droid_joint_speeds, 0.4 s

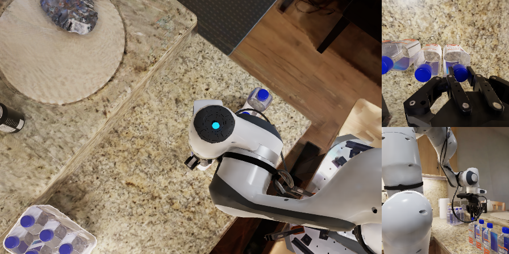R joints -18 -9 31 -137 8 129 20, 467 115 174, 0 0 -100, 18 98 0, 29. Camera 425 246 1150, 11 -17 -98, -85 -53 0

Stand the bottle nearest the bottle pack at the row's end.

[0.00, 0.00, 0.00, -0.01, 0.02, 0.01, -0.02, 0.48]
